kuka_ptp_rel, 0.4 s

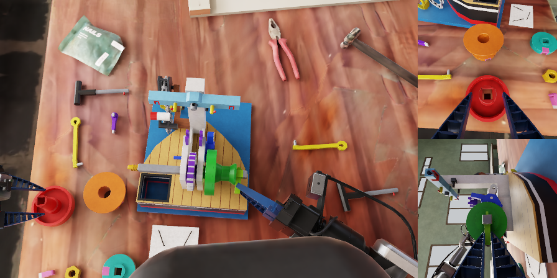R joints 18 -58 30 -123 -4 -24 22, 276 -81 135, 63 78 -2, -1 -2 -100, 9. L joints -35 89 -61 -77 -30 -67 27, 298 343 64, 3 -70 -71, -100 -5 1, 48. Camera 134 -7 775, 37 -3 -93, -7 -100 0

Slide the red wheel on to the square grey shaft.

R: GRIP(0.0)
L: PTP_REL {A1 0.15, A2 -0.54, A3 -0.22, A4 -0.74, A5 -0.35, A6 1.28, A7 -0.29}
L: GRIP(47.7)
